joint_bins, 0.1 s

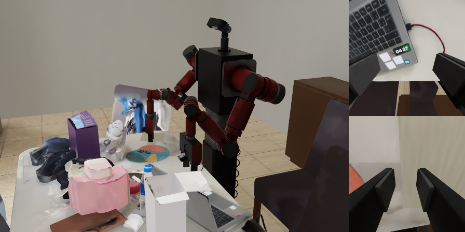R joints 142 -103 32 65 38 -103 -96, 382 -160 16, 0 0 -100, -40 -92 -1, 30. L joints -113 -89 107 -117 -11 138 -23, 375 437 117, 0 1 -100, -1 -100 -1, 78. Camera 896 1681 856, -32 -88 -34, -94 34 0

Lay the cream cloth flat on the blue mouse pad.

129 128 128 128 128 127 128 92 128 128 128 128 128 128 128 254
